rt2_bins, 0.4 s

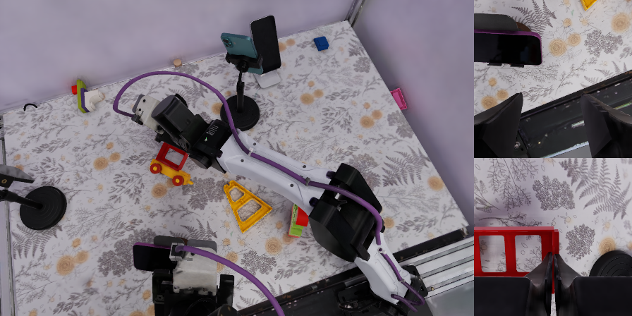R 501 27 95, 66 30 -69, 65 -69 32, 3. L 136 70 205, 56 -22 -80, -38 -93 -1, 61. Camera 149 -6 782, 33 -10 -94, -30 -95 0

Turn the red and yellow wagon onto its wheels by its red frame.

0 130 135 146 94 87 148 255 128 128 128 128 128 128 81
